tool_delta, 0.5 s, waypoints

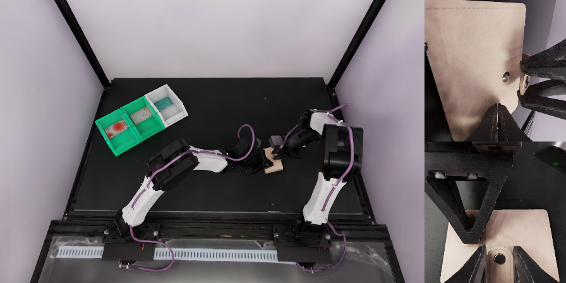R 239 907 470, -63 77 -11, -17 0 99, 21. L 216 925 439, 84 54 12, 53 -84 6, 0. Camera 956, -2 86 51, 100 2 0

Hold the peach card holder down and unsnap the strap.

R498500501500500499519 L499492501505499499500
